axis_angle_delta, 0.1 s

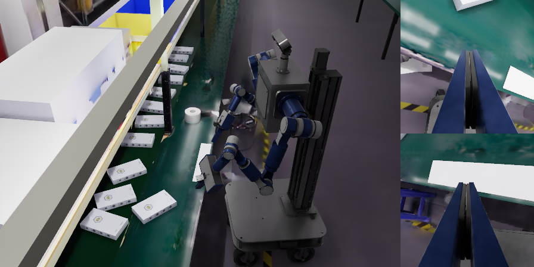R 380 -33 145, 50 35 -79, 3 -92 -39, 0. L 492 324 139, 39 -33 -86, 17 -89 42, 0. Base. Camera 584 1583 1305, -6 -82 -56, -100 8 0

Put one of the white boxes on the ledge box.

right position: 0.0 0.0 0.0
left position: 0.0 0.0 0.0; rotation: -0.45 -0.89 -0.02 0.1
base: 1.0 -0.2 0.5
